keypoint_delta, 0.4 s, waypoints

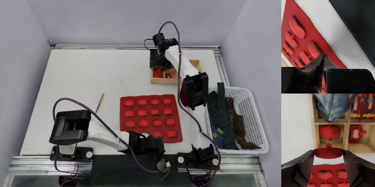R 115 838 658, -2 92 40, 100 3 -2, 53. L 89 915 257, 57 79 22, -58 58 -58, 0. Camera 944, 1 86 51, 100 -1 0

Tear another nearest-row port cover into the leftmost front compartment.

R501513504495503497517499498 L498524501502500500502500499
